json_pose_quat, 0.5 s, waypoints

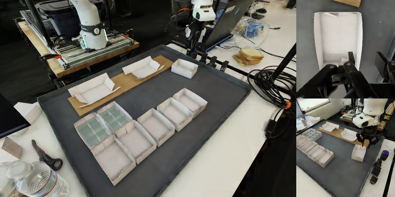R 538 283 100, 0 0 -100, -23 97 0, 37. Camera 919 -362 469, -52 47 -72, 66 75 1
{"arm": {"position": [0.538, 0.283, 0.100], "rotation": [0.002, 0.115, -0.993, 0.000], "gripper": 0.037}}

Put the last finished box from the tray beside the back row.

{"arm": {"position": [0.537, 0.283, 0.025], "rotation": [0.003, 0.119, -0.993, -0.002]}}
